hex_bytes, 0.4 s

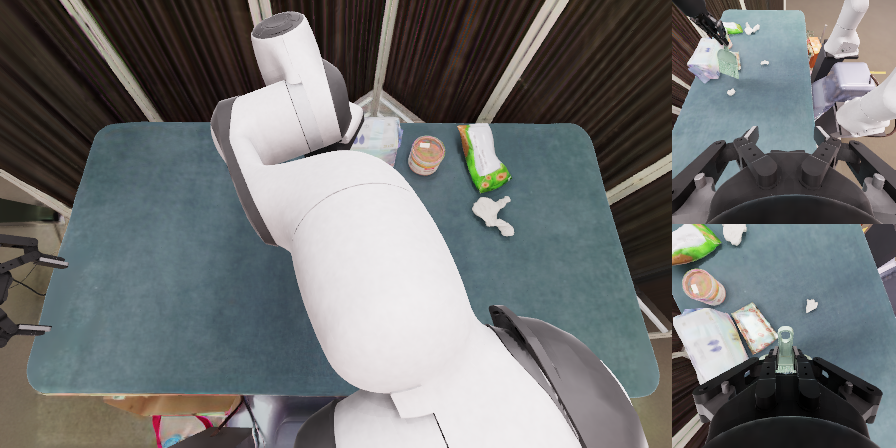R -14 652 366, 18 98 -11, -40 -3 -92, 20. L -412 531 97, 56 83 0, 1 0 -100, 85. Camera 850, 0 93 37, 100 0 0

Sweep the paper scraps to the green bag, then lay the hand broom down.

5689257917A0807992FFF800800800800800800003
